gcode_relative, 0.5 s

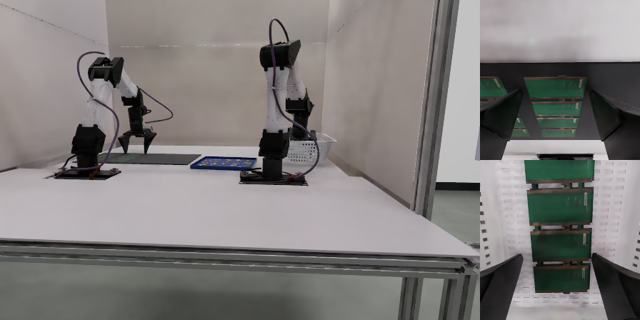R 326 -419 24, 60 -1 -80, -3 -100 -1, 94. L 399 320 23, 15 0 -99, -2 -100 0, 94. Camera -890 -273 226, 98 8 -18, 8 -100 0

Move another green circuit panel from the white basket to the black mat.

T1 G91 G1 X-0.4 Y0.2 Z-1.6 A-0.1 B0.1 C0.0 S94.2
T2 G91 G1 X-37.1 Y-20.5 Z31.9 A-0.2 B-10.4 C0.6 S94.6
